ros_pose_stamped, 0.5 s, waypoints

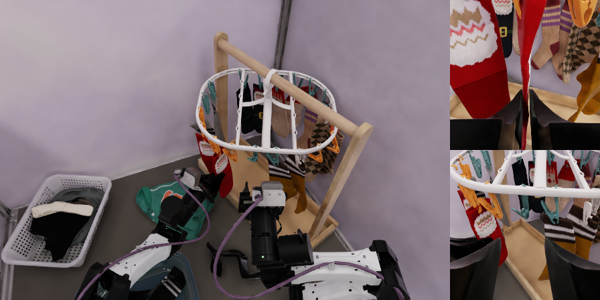R 235 -244 416, 91 -37 16, -38 -93 -1, 50. L 398 -201 283, 47 -83 29, -88 -45 15, 5. Camera -121 -16 1013, 62 -24 -74, -38 -93 -1
right_pose: {position: {x: 0.2354, y: -0.2442, z: 0.4165}, orientation: {x: 0.634, y: -0.127, z: 0.749, w: 0.145}}
right_gripper: {position: 0.0498}
left_pose: {position: {x: 0.3980, y: -0.2010, z: 0.2829}, orientation: {x: 0.537, y: -0.260, z: 0.661, w: 0.455}}
left_gripper: {position: 0.0050}

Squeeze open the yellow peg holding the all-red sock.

right_pose: {position: {x: 0.2359, y: -0.2433, z: 0.4160}, orientation: {x: 0.634, y: -0.126, z: 0.749, w: 0.146}}
right_gripper: {position: 0.0499}
left_pose: {position: {x: 0.3402, y: -0.2339, z: 0.2800}, orientation: {x: 0.538, y: -0.243, z: 0.606, w: 0.533}}
left_gripper: {position: 0.0000}
